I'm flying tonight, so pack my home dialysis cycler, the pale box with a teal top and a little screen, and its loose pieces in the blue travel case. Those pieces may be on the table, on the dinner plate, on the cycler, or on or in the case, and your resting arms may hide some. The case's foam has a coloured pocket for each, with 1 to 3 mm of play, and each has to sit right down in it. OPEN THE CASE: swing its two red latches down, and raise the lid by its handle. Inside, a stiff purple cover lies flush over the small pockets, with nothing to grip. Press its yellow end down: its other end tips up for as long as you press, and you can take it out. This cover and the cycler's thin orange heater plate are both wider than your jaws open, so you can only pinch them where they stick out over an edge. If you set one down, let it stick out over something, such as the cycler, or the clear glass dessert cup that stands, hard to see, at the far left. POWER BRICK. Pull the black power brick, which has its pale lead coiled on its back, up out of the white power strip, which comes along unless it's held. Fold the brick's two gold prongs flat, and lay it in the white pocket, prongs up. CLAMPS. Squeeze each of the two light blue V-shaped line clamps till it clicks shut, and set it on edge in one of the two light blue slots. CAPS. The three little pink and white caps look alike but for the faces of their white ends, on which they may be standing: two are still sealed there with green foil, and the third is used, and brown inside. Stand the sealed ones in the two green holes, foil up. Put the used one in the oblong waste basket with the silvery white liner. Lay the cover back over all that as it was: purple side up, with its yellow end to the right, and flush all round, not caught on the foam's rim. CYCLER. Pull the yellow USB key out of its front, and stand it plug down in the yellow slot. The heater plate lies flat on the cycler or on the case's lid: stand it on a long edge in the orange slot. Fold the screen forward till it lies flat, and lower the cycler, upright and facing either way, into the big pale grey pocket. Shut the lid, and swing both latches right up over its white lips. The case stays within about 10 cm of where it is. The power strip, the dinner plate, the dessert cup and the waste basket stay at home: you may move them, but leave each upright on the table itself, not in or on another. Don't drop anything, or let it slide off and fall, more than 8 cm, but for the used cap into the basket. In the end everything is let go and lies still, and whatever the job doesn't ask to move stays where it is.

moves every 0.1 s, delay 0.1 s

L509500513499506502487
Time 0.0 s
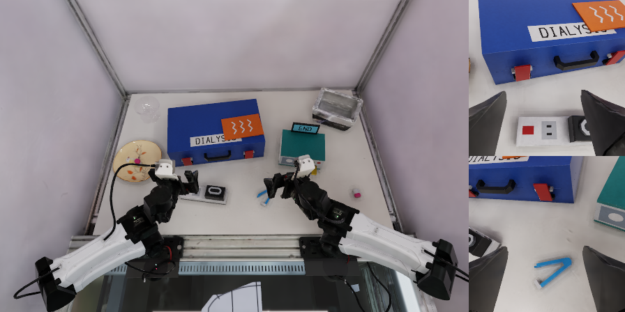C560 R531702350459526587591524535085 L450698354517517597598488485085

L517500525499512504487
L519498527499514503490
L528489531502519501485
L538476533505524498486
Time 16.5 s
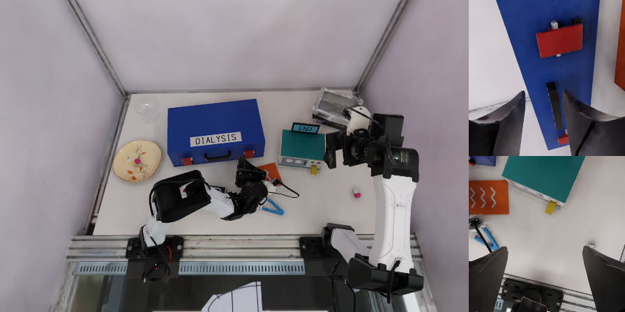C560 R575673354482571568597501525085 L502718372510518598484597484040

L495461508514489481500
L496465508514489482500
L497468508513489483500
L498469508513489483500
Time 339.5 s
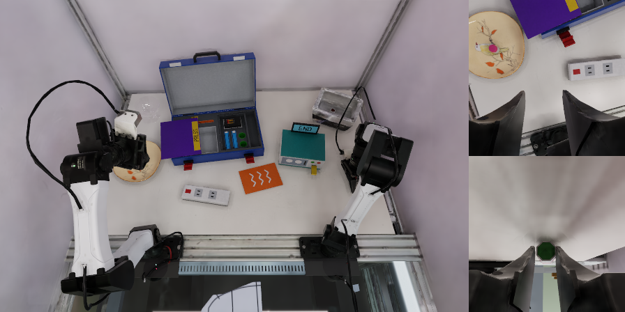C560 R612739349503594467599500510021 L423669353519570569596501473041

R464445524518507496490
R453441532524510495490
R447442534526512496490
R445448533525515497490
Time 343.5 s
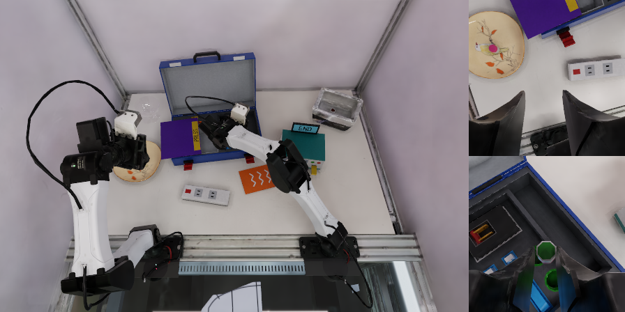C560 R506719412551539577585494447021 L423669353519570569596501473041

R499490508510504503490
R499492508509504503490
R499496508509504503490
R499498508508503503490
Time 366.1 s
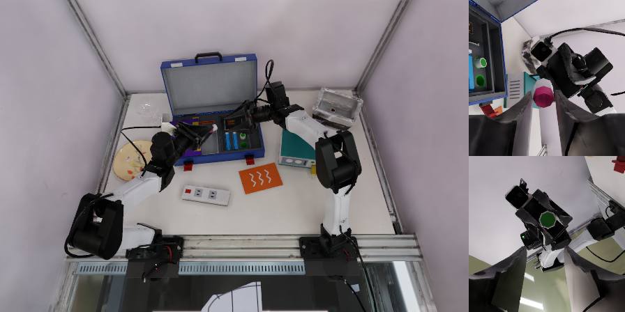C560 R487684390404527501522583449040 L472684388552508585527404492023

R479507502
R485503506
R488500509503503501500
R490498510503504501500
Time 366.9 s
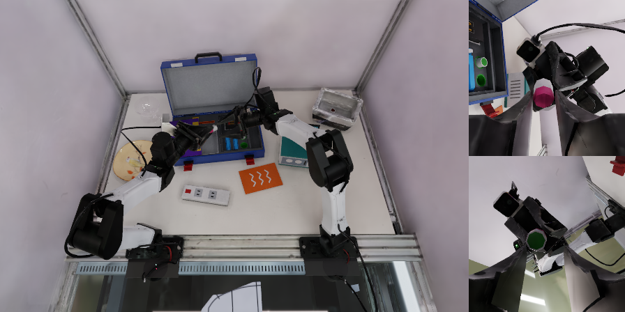C560 R479689388404527497524581447040 L472685388552508585527404492023

R489494509504504501500
R489494509504504500500
R492494508503504500500
R495494509503504500500
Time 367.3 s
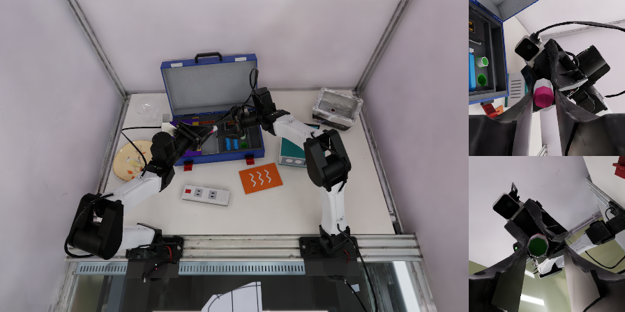C560 R477689388404527498524582448041 L472685388552509585527404493023

R498495509503504500500
R499494509503504501500
R498494509503503501500
R499494508503503501500
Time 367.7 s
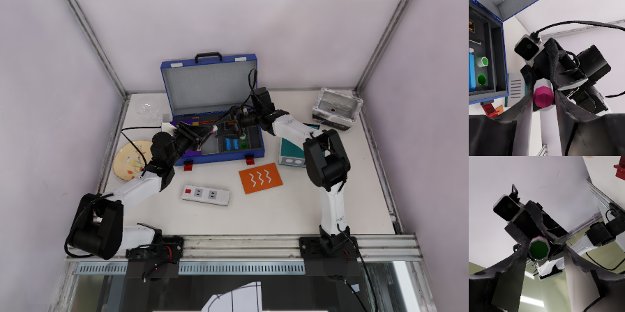C560 R476689388404527499524582448041 L472685388552509585527404493023

R499496506502502500500
R500498504
R501499502
hold
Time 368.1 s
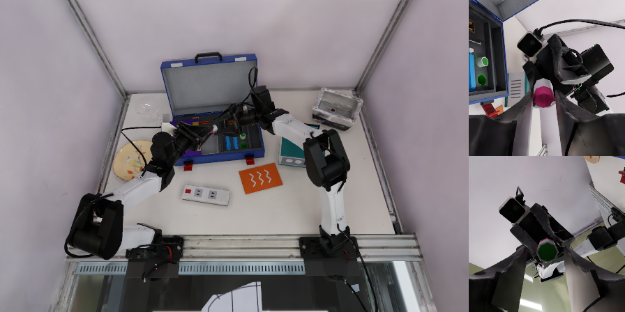C560 R476687390404526501522584450041 L472685388552509585527404493023

hold
hold
hold
hold
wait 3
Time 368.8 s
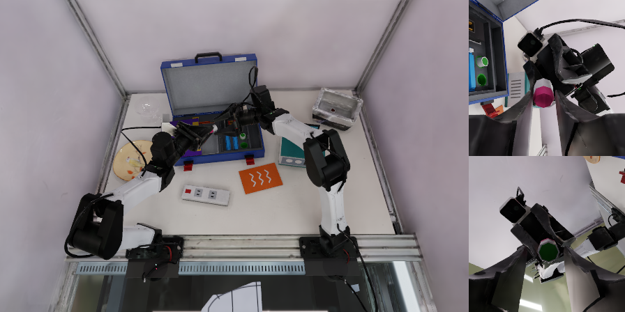C560 R476687390404527501522583449041 L472685388552509585527404493023

hold
hold
hold
R500500499501500501460
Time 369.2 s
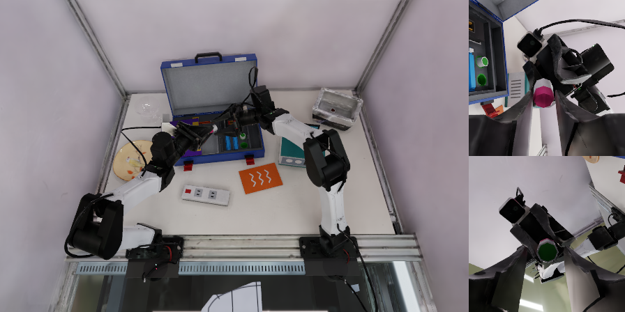C560 R476688390404527501523583449041 L472685388552509585527404493023

R500500499501500501460
R500500500501500501474
R500500500501500501478
R500500500501500501478
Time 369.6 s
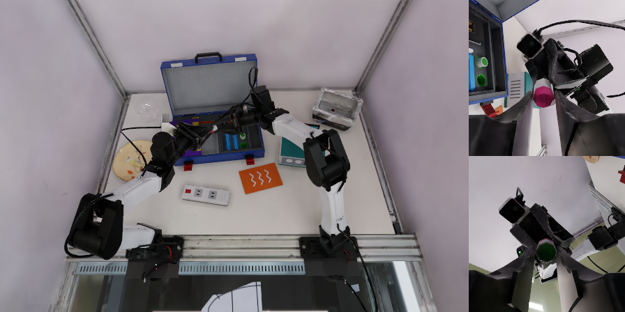C560 R476688390404527501523583449023 L472685388552508585527404493023

R500500500500500501478
hold
hold
hold
hold
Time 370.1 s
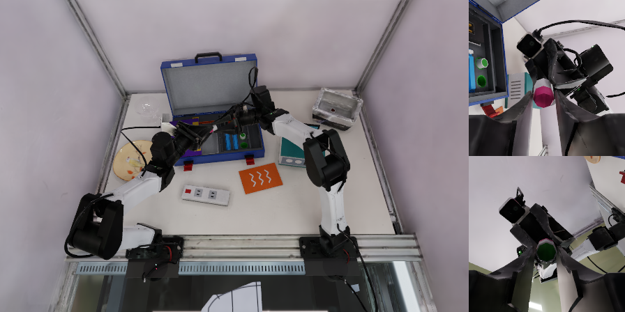C560 R476687390404526501522584450023 L472685388552508585528404492023

hold
hold
L499500500500500499518
L500500500500500499518
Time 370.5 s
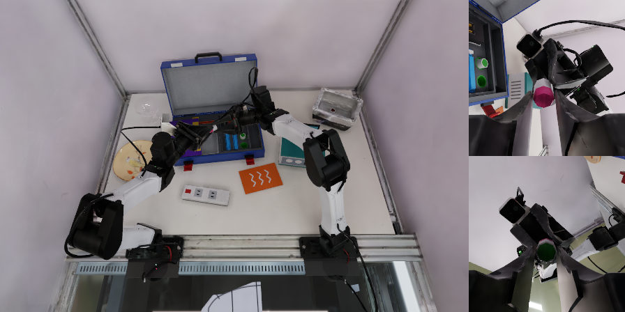C560 R476687390403526501522584450023 L472685388552508585528404492024

L500500500500500499517
hold
hold
L499502500
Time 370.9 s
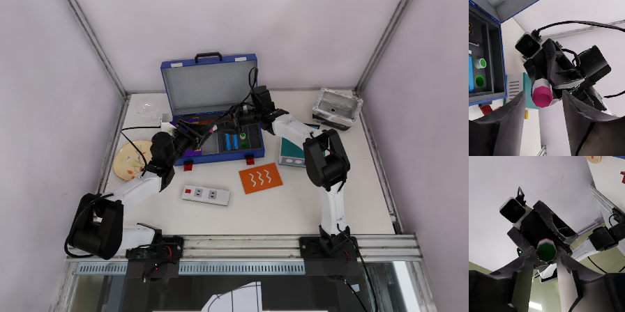C560 R476687390403526502522584450023 L472684388552507585527404492040

L499502500
R507500499 L492502491
R515498500 L486502481
R519498500500500497490 L480501472499501504500
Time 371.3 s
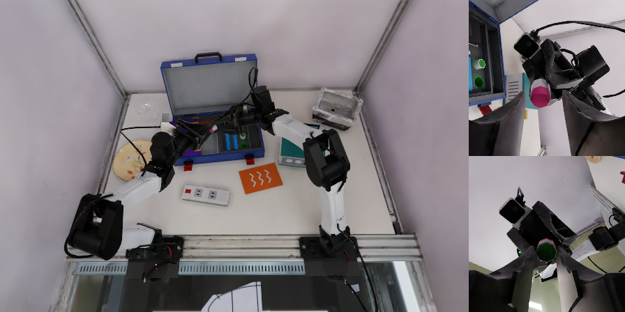C560 R476688390403526501522583449023 L472683387552506585526404491040

R522497501502501495490 L476503470497501507500
R521498501506503489490 L474506474495503515500
R517498500509504484490 L474517477492505523500
R513496500513506479490 L474524480489506530500
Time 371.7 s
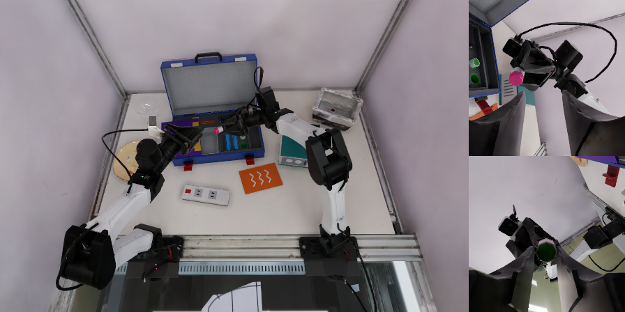C560 R481692391405530501525580446023 L466675380551501586527405484040

R512492503516506477490 L474518480489508532500
R513491504518507475490 L475512478490509533500
R514494505518507473490 L473513475490509533500
R514498504517507472490 L474516473490510533500
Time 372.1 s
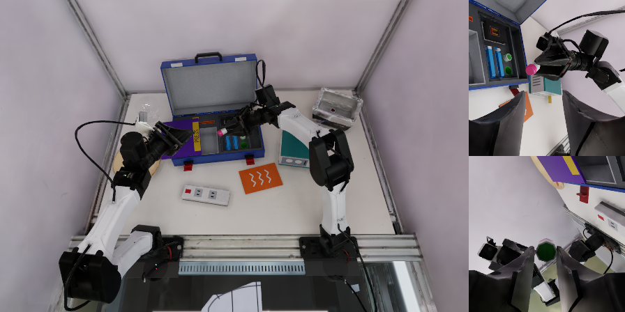C560 R485697393415552510540576449023 L455674375551518584553416487040

R513500503516507471490 L473517472489510533500
R514500504516507471490 L472516471489510532500
R516498506516508472490 L471513470490510532500
R517497508516508472490 L471513470490510532500
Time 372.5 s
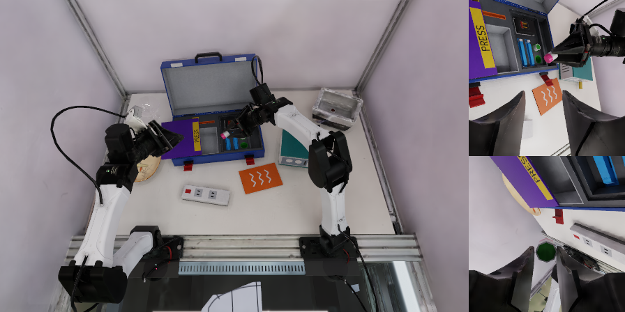C560 R488703394432571520556567452023 L447672370547535581574434486040

R518497509516508471490 L471513470489509532500
R518497509516508471490 L470511470489509531500
R519499510516508471490 L467510471490508531500
R520504510515508470490 L466510471490507531500
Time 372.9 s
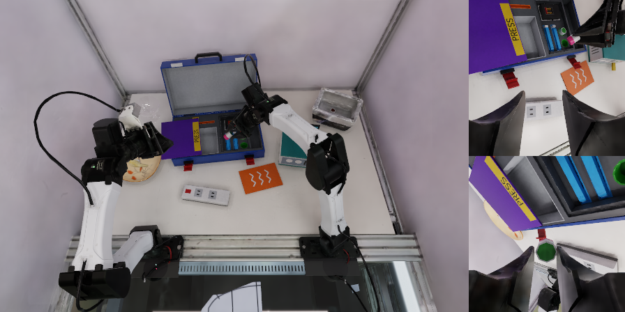C560 R491705395453582531569557455023 L439670364540549577588457481040

R522507511514509469490 L467510471490507531500
R521508513514509469490 L471510473490506527500
R522512513513509468490 L474509476490505523500
R523514512512509467490 L477509479491504520500
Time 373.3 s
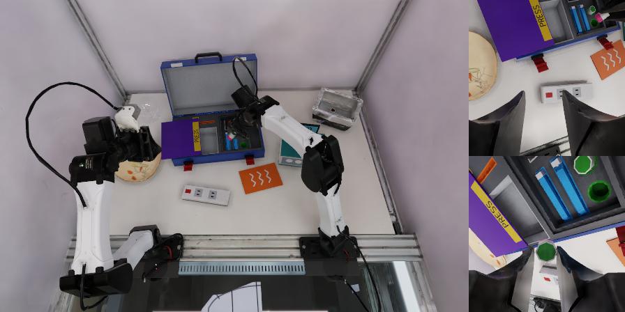C560 R494708397476587543578543455023 L431669359530560574595481477040

R524512512512510467490 L479507481492503517500
R524508511512510468490 L481506483492503515500
R525505511513510470490 L483506484493502513500
R524501510512510473490 L488505487493501510500
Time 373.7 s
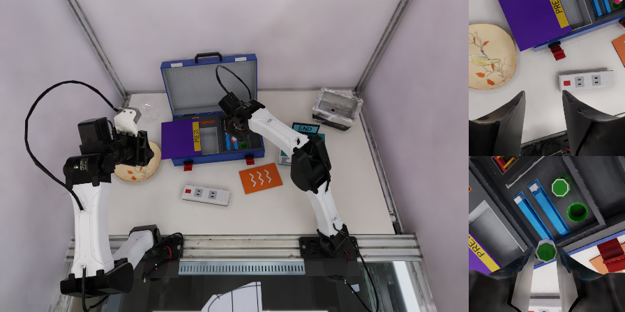C560 R497715399502587550585525453023 L426668356523565572596495474040

R523499509511510475490 L491506490494501507500
R521496509511509478490 L494505491494500504500
R520496508510508479490 L496505493495501503500
R520496506510507479490 L497505493495500502500
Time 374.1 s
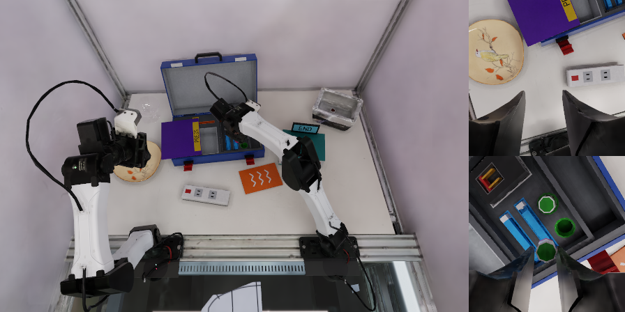C560 R500718401521581554585512449023 L424668354520567572596500473040

R518494506510507480490 L497504493495500502500
R516495505509506484490 L498504494495500501500
R514496503507504488490 L498503496496500501500
R513495503506503491490 L499503497
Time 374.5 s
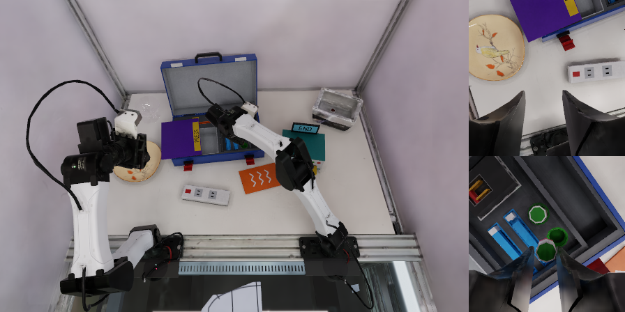C560 R502720401532576556584504447023 L424669353519569570596501473040

R511497503505503492490 L499502498
R511499502505502492490
R510499502505502493490
R510498502504502493490
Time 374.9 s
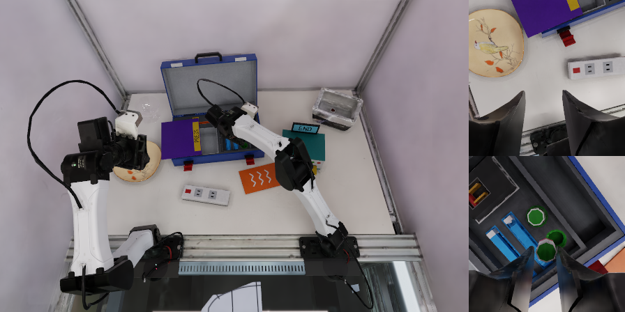C560 R503721402534575557584504446023 L423670353518571568596501473040

R509494503505502493490
R508492503505502494490
R508492503505502494490
R508492503505501494490
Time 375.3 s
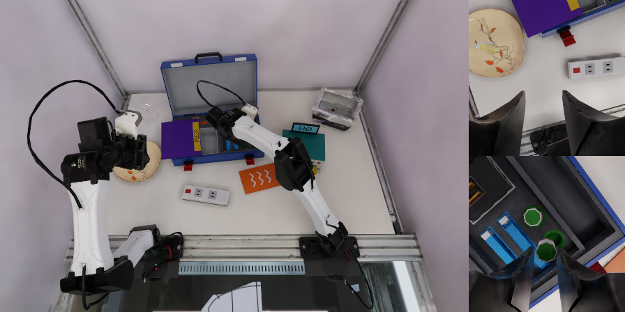C560 R503722401535575557584502445023 L423670353518571568596501473040

R507492503504501494490
R506493502503501495490
R504495501502500496490
R502496501
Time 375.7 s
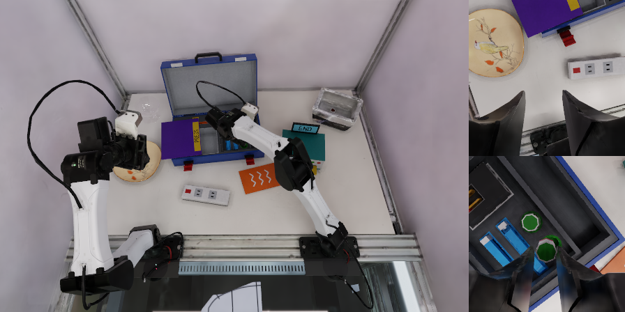C560 R505721402538571559583501445023 L423670353518571568596501473040

R500498501
hold
hold
hold
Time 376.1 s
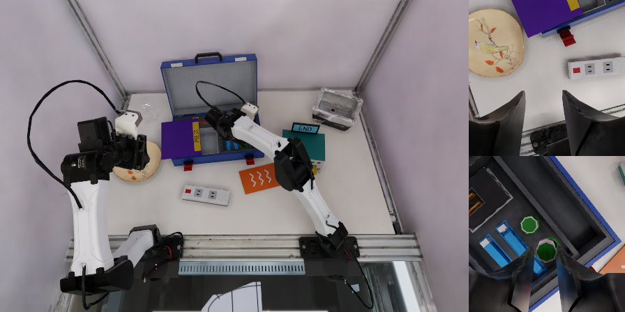C560 R505720402540570559583500445023 L423670353518571568596501473040

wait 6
R500502498500501501490
R500503496
R501505494
R502507493500502500490
R502509494
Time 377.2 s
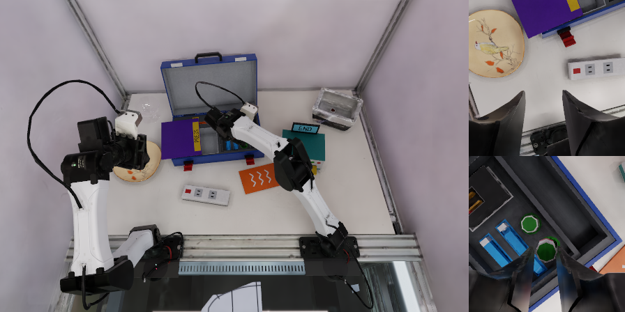C560 R505721402540570559583499445023 L423670353518571568596501473040

R501506497
R502506498
R502507499
R502508499
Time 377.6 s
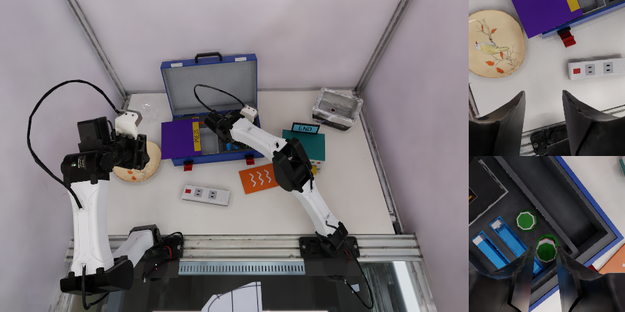C560 R505723401540570559583498444023 L423670353518571568596501473040

R501507499
R502505499
R501502500
R501502500
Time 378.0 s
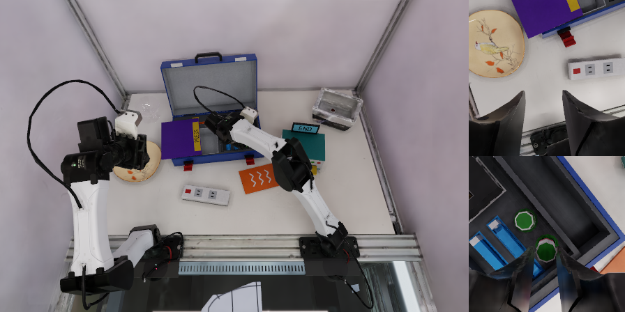C560 R505725401540570558583499444023 L423670353518571568596501473040

R502502499
R502502499
R502501499
R501497500
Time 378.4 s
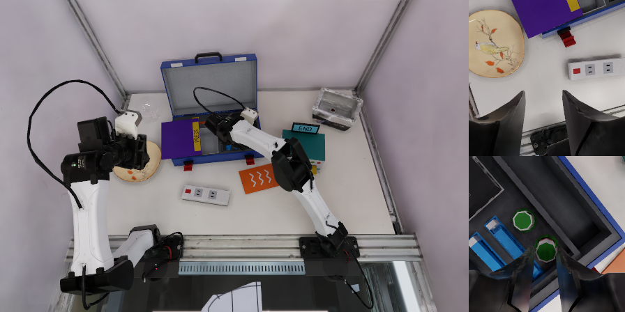C560 R505726400541570558583498444023 L423670353518571568596501473040

R500495501
R500494501
R501494500
R501494500
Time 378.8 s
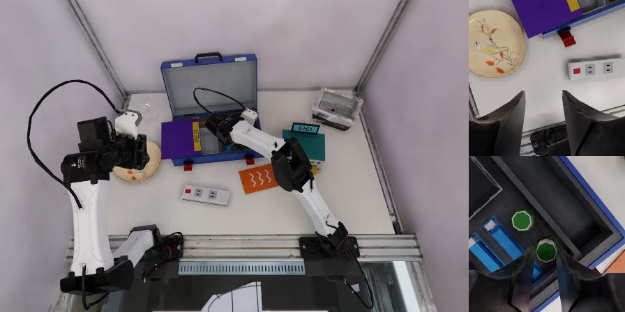C560 R505727400541570558582499443023 L423670353518571568596501473040

R501494500
R500493501
R500493500
R500495500
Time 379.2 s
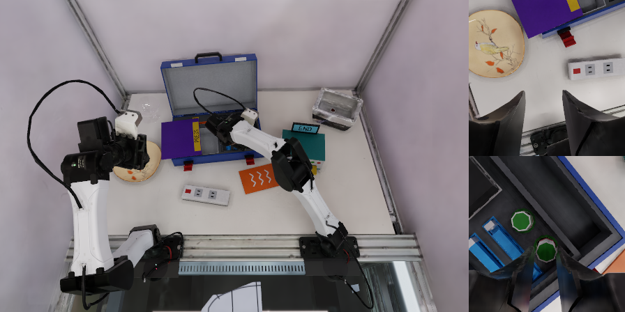C560 R506726400541570558582499443023 L423670353518571568596501473040

R500497500
hold
hold
hold
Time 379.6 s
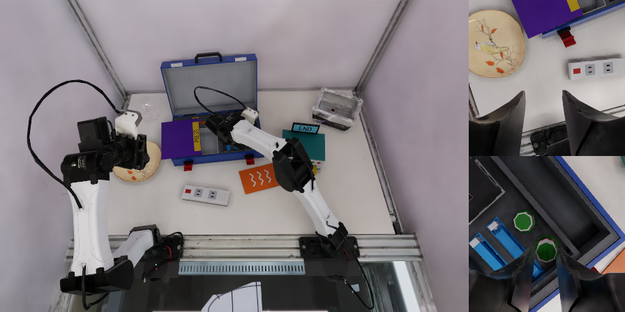C560 R505725401541570559582500443023 L423670353518571568596501473040

hold
R500502499
R501503499
R501506498
R501508498
R500508500
R498507501
R498509501
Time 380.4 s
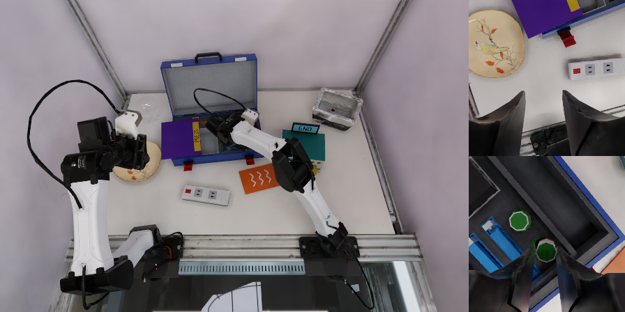C560 R506726400541570559582499443023 L423670353518571568596501473040

R498510501
R497510502
R496510503
R497511503
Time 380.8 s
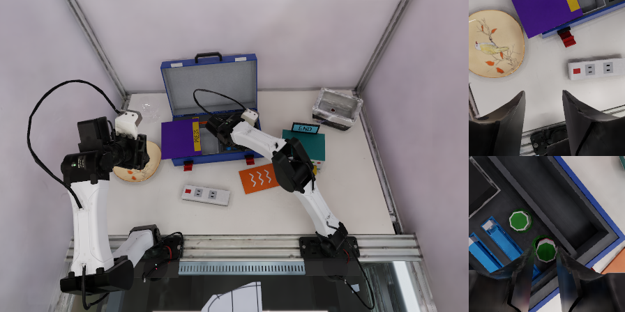C560 R506726400541569559582499443023 L423670353518571568596501473040

R497512502
R497515502
R498518502
R499519501
R499517500
R500515500
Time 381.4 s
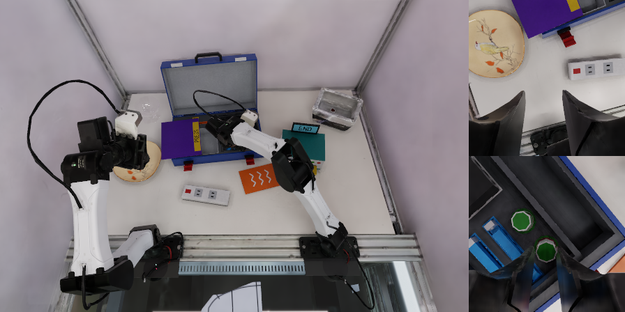C560 R505728400541569560582501443023 L423670353518571568596501473040

R500513500
R500513500
R500513500
R500513500
R500512500
R500512499
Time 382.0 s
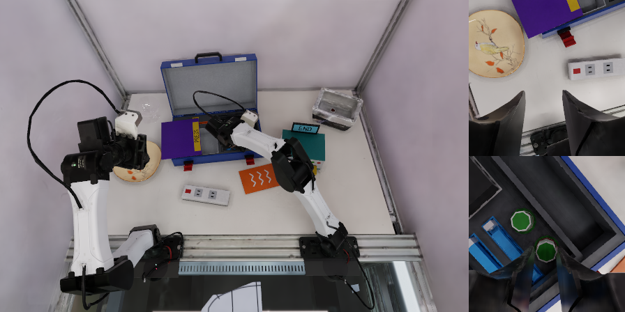C560 R505728400540569560582501443023 L423670353518571568596501473040

R500511499
R500510499
R500507499
R500507498
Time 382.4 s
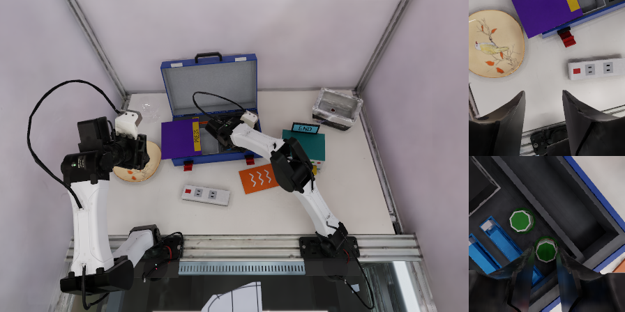C560 R505729401541569560582501443023 L423670353518571568596501473040

R499506498
R499506498
R499506498
R499506498
R499506499
R499506499
R499506499
R499506498
R499506498
R499506498498500501514
R499506498498500501511
R499506498498500501510
R502505495497499499500
R503506495496499499500
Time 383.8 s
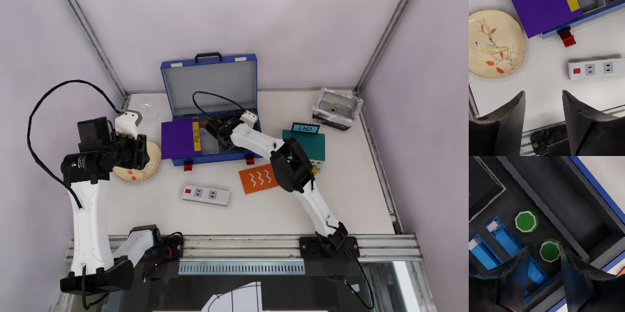C560 R504729402539569561582503443033 L423670353518571568596501473040

R503505495497500498500
R503505495497500498500
R502505496497500499500
R503505496497500499500
R503505496497500499500
R502505496497500499500
R502505496497500499500
R502505496497500499500
R502505496497500499500
R502505496497500499500
R502505496497500499500
R502505496497500499500
R502505496497500499500
R502505496497500499500
R502490495497500499500 L498510510499498493500
R502475495497500499500 L496521520499497486500
R503471495497500499500 L496522521499497486500
R513462491499497499500 L499522527500497483500
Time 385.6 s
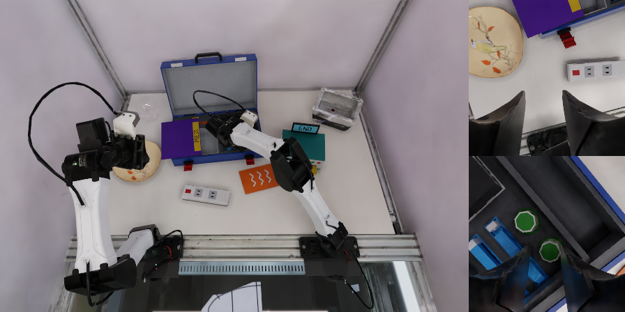C560 R504730401539570559582502443033 L421674354520572567597495477040

R524452487501494498500 L502518530502498482500
R528448486502493498500 L502516529502497482500
R535443479501489497500 L501515528503497482500
R537444478502487497500 L502514528503497482500
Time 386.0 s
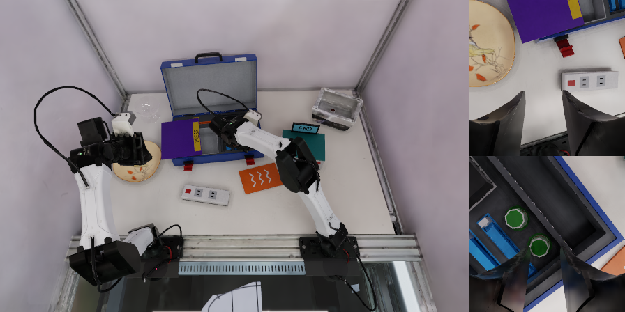C560 R508726398537572558584501446032 L420684362528571565596478482040

R539443479504486498500 L501516528502496482500
R526445491507489500500 L502510521502497486500
R522443498510489503500 L502509522502498486496
R522443499512489504500 L501510523503497485500
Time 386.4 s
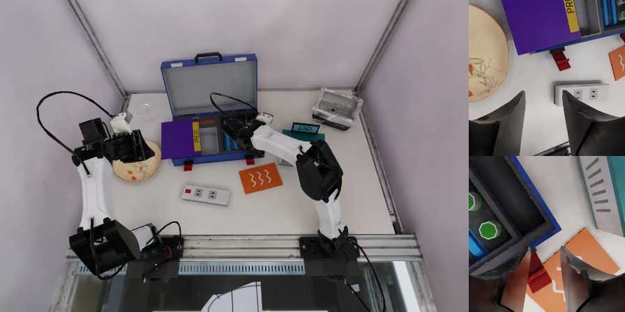C560 R519720388534575556589493456032 L419690368536567565592465486040

R530444492511487503500 L499516526501496482500
R522444499512490504500 L500513519501497486500
R520441500513490504500 L500511520501497486500
R522444498512489504500 L501510522502497485500
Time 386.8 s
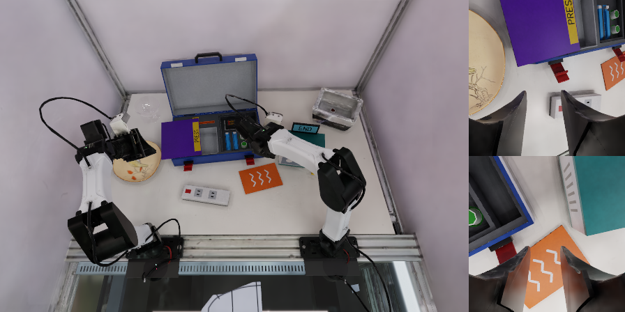C560 R527714383527576559593494465032 L418697374541563566588453491037

R531448490511487502500 L499515526501497482500
R525451495511491502500 L500513520500497486500
R524447496512490503500 L500512520501497485500
R524449495512489502500 L501509521502497485500
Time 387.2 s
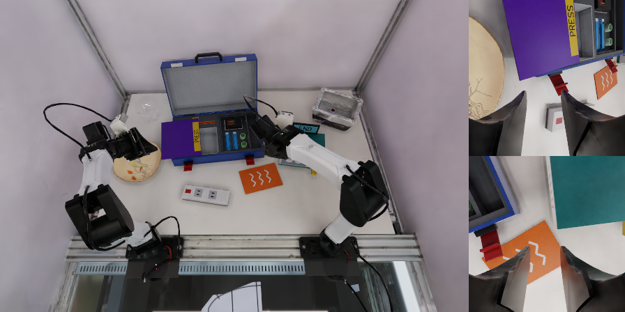C560 R535708378520576561596496474032 L417703380546558567581442495037

R532451489510487501500 L499514525502497482500
R526454494511491501500 L499512519501497486500
R526451493511490502500 L500511519501497485500
R528456489510488500500 L500509521502497485500
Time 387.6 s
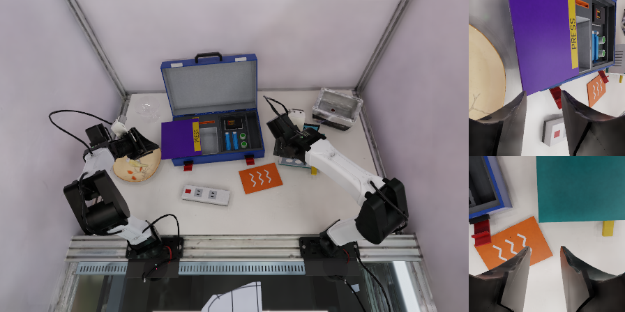C560 R542701374512576564599499483032 L416710386551553568573431499037

R535457483508487499500 L499513526501497483500
R529459487509490499500 L500512518500498486500
R527458486509489499500 L500511518500497485500
R528461484508487499500 L499509520502497485500
